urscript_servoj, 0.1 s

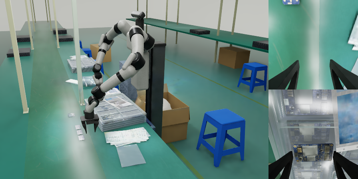R joints -44 57 -87 -102 -76 -29 -39, 300 -194 82, 0 -1 -100, -11 99 -1, 65. L joints -37 54 -58 -79 -16 13 -54, 469 348 106, 0 1 -100, -100 0 0, 49. Torso joints 680. Base. Camera 649 1680 853, -31 -89 -34, -95 33 0
servoj([-0.7595, 0.9940, -1.5111, -1.7822, -1.3321, -0.5117, -0.6847]) # right
rq_move(71) # right
servoj([-0.6464, 0.9488, -1.0201, -1.3778, -0.2778, 0.2303, -0.9451]) # left
rq_move(116) # left
set_torso([0.680])
set_base([0.000, 0.000, 0.0000])

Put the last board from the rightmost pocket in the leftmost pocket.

servoj([-0.7589, 0.9924, -1.5111, -1.7821, -1.3327, -0.5117, -0.6833]) # right
rq_move(101) # right
rq_move(114) # left
set_base([0.000, 0.000, 0.0001])
